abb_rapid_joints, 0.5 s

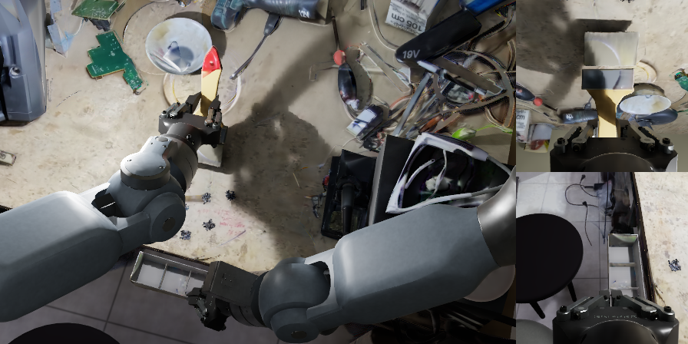R joints -6 63 -84 95 70 -19 26, 336 82 -13, 28 49 -83, 87 -49 1, 2. L joints -4 -59 74 -87 92 0 33, 609 -17 125, 72 -38 -57, 45 89 -2, 26. Camera 110 22 1082, 35 -8 -93, -23 -97 0
T_ROB_R: MoveAbsJ [-6.3,63.2,-83.8,95.5,69.6,-19.1,26.1], vmax, fine, tool0;
T_ROB_R: g_MoveTo 2.5;
T_ROB_L: MoveAbsJ [-3.8,-59.1,74.1,-87.3,92.5,-0.1,33.3], vmax, fine, tool0;
T_ROB_L: g_MoveTo 25.9;

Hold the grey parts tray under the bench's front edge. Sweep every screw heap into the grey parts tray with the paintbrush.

T_ROB_R: MoveAbsJ [-6.3,63.3,-83.9,94.5,69.2,-18.6,25.3], vmax, fine, tool0;
T_ROB_R: g_MoveTo 0.0;
T_ROB_L: MoveAbsJ [-3.9,-59.6,75.1,-86.7,94.7,0.2,32.1], vmax, fine, tool0;
T_ROB_L: g_MoveTo 0.0;
